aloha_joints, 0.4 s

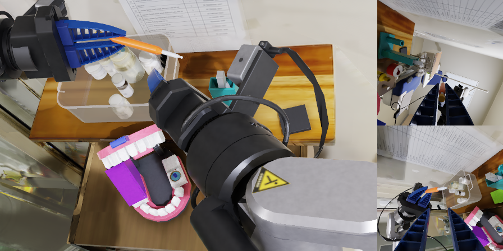R joints -91 -77 68 -139 -32 44 61, 435 15 255, 72 62 -32, -4 -43 -90, 31. L joints -72 65 -49 -62 -24 -68 -115, 515 102 251, 19 -96 -21, 29 -15 95, 11. Camera 151 -195 717, 42 31 -85, 14 -95 -28
[-1.257, 1.129, -0.848, -1.075, -0.423, -1.188, -2.006, 0.11, -1.594, -1.349, 1.184, -2.428, -0.561, 0.760, 1.060, 0.30]

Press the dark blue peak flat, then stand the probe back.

[-0.971, 1.149, -0.738, -1.280, -0.211, -1.043, -1.961, 0.00, -1.594, -1.349, 1.182, -2.428, -0.562, 0.760, 1.060, 0.29]
